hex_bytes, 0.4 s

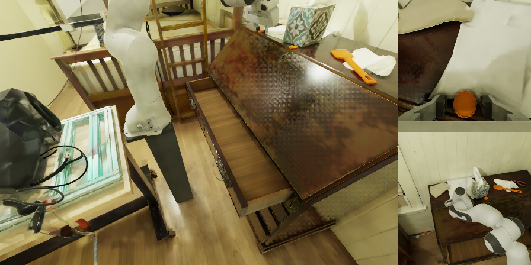R 314 263 1001, 28 95 15, 48 0 -88, 47. Camera 528, -6 72 70, 100 9 0

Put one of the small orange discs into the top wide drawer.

8328097D87E87F87FB76B
